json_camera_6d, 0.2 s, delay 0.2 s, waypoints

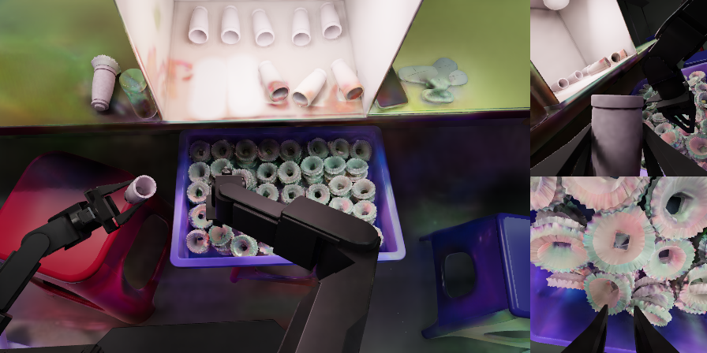R -97 120 957, -10 55 83, 99 -1 13, 24. L -280 34 818, 86 -49 12, 48 87 6, 46. Camera 750, 3 -42 -91
{"right": {"position": [-0.097, 0.120, 0.957], "rotation": [-0.078, -0.832, 0.549, 0.992, -0.009, 0.127], "gripper": 0.024}, "left": {"position": [-0.280, 0.034, 0.818], "rotation": [0.138, -0.003, -0.990, 0.483, 0.873, 0.064], "gripper": 0.046}}

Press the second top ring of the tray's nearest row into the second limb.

{"right": {"position": [-0.100, 0.140, 0.973], "rotation": [-0.086, -0.823, 0.561, 0.991, -0.012, 0.134], "gripper": 0.025}, "left": {"position": [-0.280, 0.034, 0.818], "rotation": [0.133, -0.006, -0.991, 0.485, 0.873, 0.060], "gripper": 0.001}}
